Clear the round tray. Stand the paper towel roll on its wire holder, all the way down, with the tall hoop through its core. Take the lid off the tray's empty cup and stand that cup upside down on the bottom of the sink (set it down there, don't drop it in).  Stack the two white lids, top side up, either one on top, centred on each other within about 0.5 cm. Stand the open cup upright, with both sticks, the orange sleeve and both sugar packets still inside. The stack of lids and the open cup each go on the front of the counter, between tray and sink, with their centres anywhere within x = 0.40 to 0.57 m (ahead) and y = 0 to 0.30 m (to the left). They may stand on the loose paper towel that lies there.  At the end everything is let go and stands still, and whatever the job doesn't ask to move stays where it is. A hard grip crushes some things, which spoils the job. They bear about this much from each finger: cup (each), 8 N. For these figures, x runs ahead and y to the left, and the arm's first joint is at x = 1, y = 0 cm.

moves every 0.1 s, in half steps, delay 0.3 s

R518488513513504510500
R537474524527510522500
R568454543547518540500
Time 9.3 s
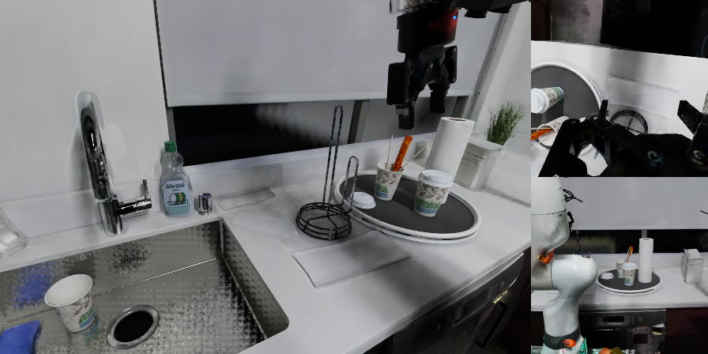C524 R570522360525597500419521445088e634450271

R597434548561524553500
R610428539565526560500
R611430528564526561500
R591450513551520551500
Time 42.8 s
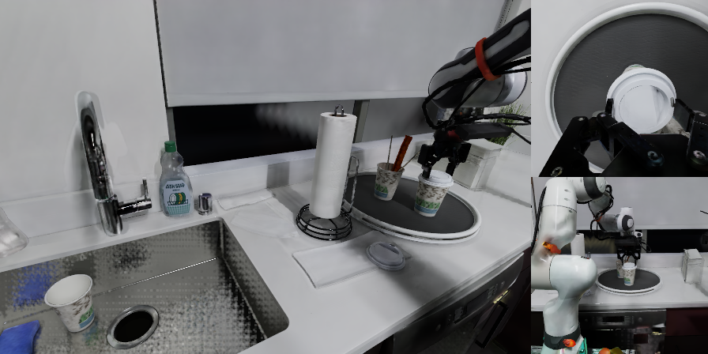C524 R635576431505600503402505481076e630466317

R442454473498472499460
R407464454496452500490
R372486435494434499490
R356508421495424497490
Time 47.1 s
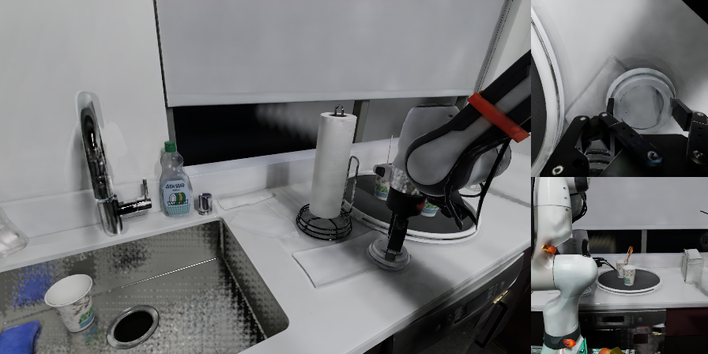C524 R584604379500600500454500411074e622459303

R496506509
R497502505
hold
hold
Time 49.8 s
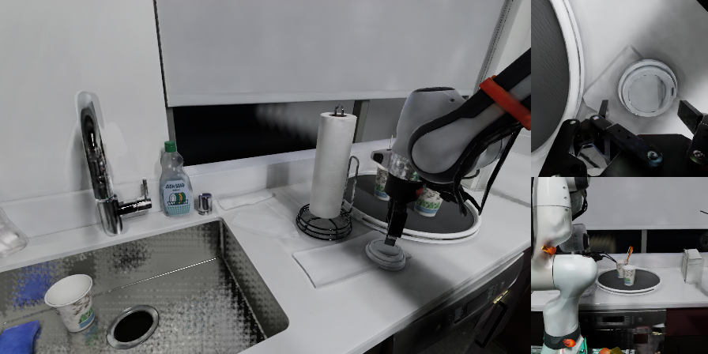C524 R584595385504600508465509407088e625457299

R542462589539408450500
R538462589537408447500
R534458591535414441500
R530454596535418437500
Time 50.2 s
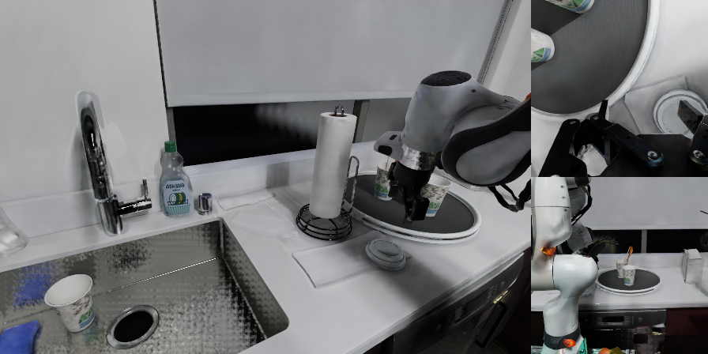C524 R593585398516593533511532406088e629455296

R526456603531424431500
R524460607529428425500
R523464624528436418500
R518468639525440415500
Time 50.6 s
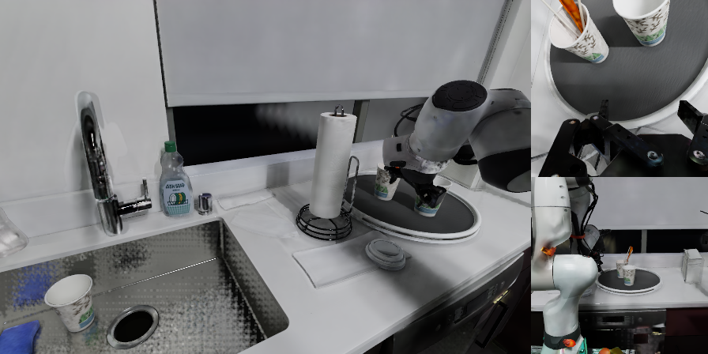C524 R602578410524578558560535428088e630455297

R498494643517454431500
R482522644510468451500
R474552610505480471500
R476572575501488483500
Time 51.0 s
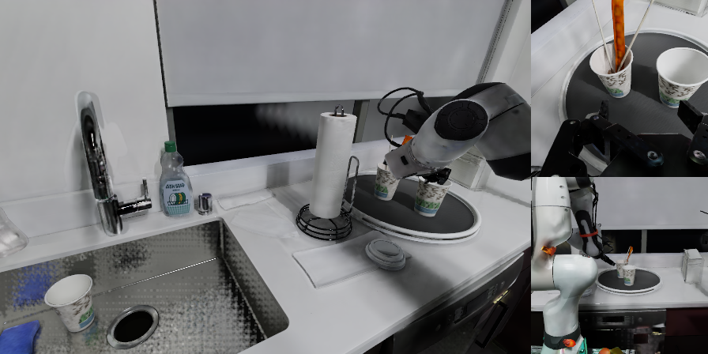C524 R609570426529558576588514455088e628457300

R479564543499492488500
R483546527499494493500
R484526519502494496500
R484514515
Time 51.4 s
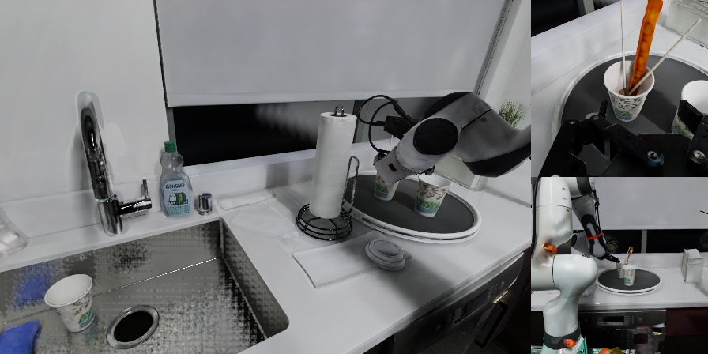C524 R608573439531551581593502464088e623462310

R485512513
R487514509
R488514507
R490514506
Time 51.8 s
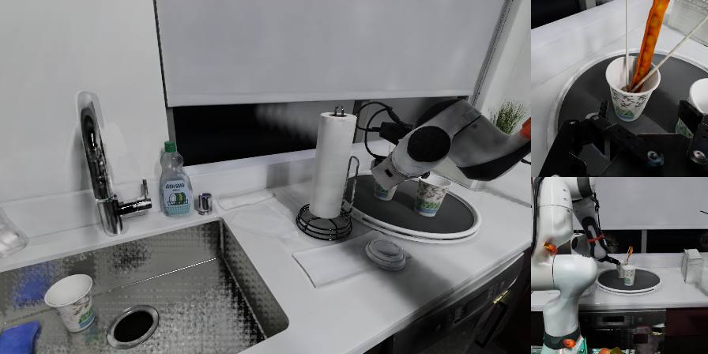C524 R607576440530550581594500465088e621465313

R494510504
R496504503
hold
R503496499
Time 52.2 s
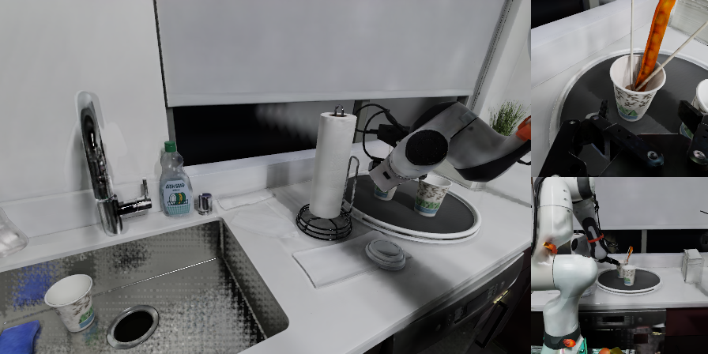C524 R606578441530550582594500466088e620466314

R503496499
R502498496
R502498496
R500498496
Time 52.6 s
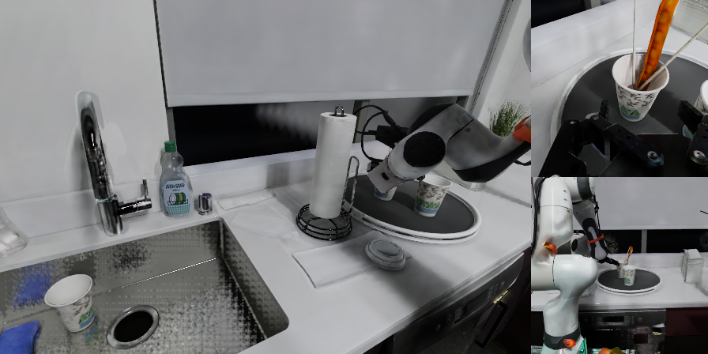C524 R606578442529549582594500466088e619466314

R500498496
R500498496
R500498496
R502498496
R502498496
R502498496
R502498496
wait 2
R508514520497504501500
R516532541497508501500
R524546562497508501500
R525558578497508501500
R524566585
R520568585
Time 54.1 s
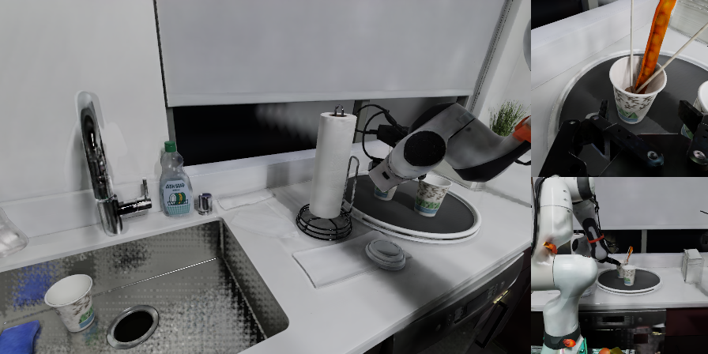C524 R607578443531549582594500465088e619467315

R510556567
R502542547
R494530531
R491522523
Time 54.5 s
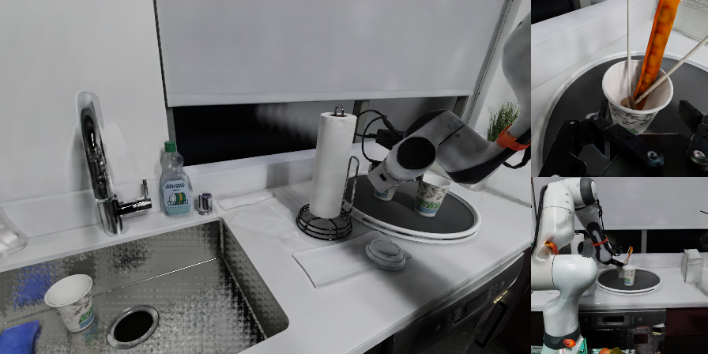C524 R612583452533549581593499462088e618472321

R494520517
R495520515
R498520514497500501492
R499516511497500501492
